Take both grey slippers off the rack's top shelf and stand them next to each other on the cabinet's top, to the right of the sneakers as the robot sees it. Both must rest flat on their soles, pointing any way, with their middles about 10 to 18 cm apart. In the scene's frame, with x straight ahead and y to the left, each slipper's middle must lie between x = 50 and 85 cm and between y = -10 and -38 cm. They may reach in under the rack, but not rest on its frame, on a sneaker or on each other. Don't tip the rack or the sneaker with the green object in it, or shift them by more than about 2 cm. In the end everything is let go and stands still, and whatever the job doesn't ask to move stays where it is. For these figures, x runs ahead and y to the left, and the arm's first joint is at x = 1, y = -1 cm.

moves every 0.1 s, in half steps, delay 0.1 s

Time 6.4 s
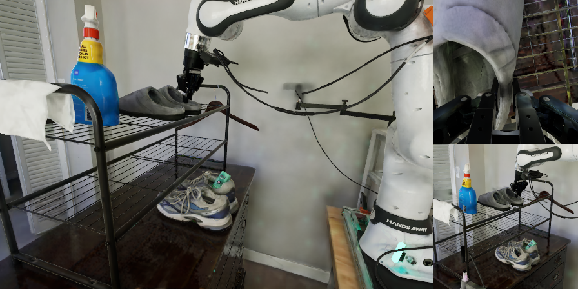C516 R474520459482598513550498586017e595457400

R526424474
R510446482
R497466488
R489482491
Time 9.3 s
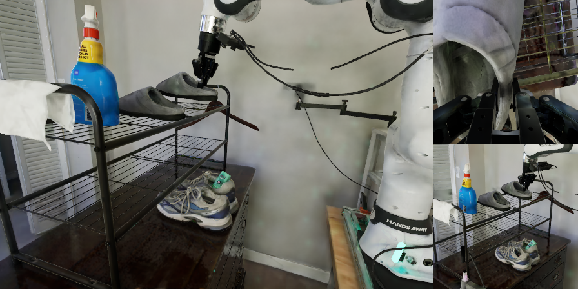C516 R490508456484598512549497587017e608452394

R690498468499484502490
R688504467498484504490
R684506466498484504490
R682518467498484504490
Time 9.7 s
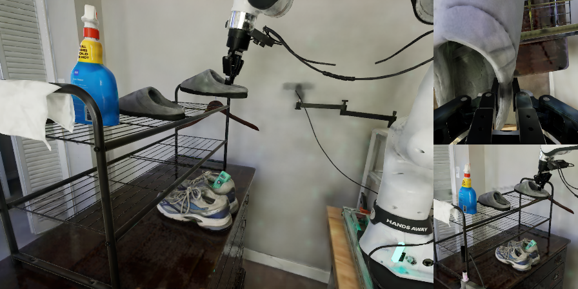C516 R514505454485598511545497589017e627448385

R679526468499482502490
R665558475499482502490
R653584483499482502490
R620620495501484503490
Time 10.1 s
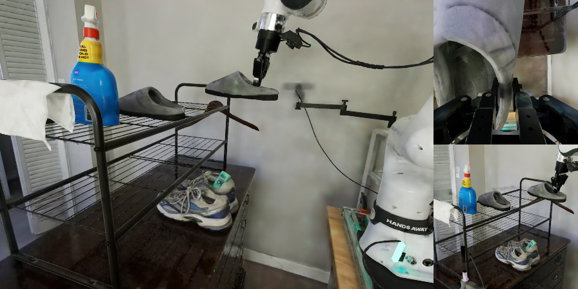C516 R538507452485599508540499592017e645450377

R590644508503484503490
R556662517507486505490
R534668521507486503490
R522670525507486503490
